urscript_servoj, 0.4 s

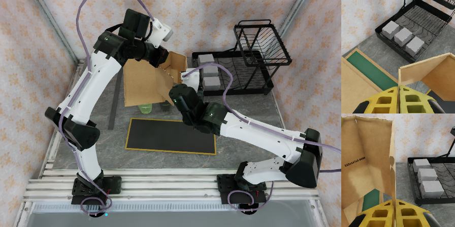R joints 57 77 65 -19 54 24, 308 -71 303, 95 0 -31, 1 -100 1, 2. L joints -30 109 129 -60 12 7, 399 8 360, 51 -57 -64, -72 -69 4, 2. Camera -131 -2 854, 49 -1 -87, -2 -100 0
servoj([0.9895, 1.3411, 1.1404, -0.3340, 0.9349, 0.4241]) # right
rq_move(249) # right
servoj([-0.5212, 1.9070, 2.2507, -1.0490, 0.2085, 0.1258]) # left
rq_move(249) # left

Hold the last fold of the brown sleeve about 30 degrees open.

servoj([0.9915, 1.3370, 1.1378, -0.3171, 0.9958, 0.4243]) # right
rq_move(255) # right
servoj([-0.5300, 1.9178, 2.2838, -1.0534, 0.2139, 0.1651]) # left
rq_move(255) # left
